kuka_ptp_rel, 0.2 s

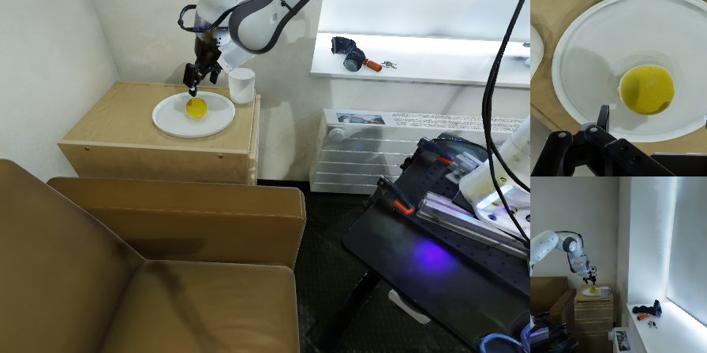R joints 0 49 22 -90 -37 152 26, 732 264 151, 33 9 -94, -26 96 0, 83. Camera 102 634 533, 48 -50 -73, -69 -72 4

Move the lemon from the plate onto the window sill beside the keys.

PTP_REL {A1 4.24, A2 2.17, A3 -3.95, A4 3.60, A5 0.47, A6 -1.43, A7 8.24}
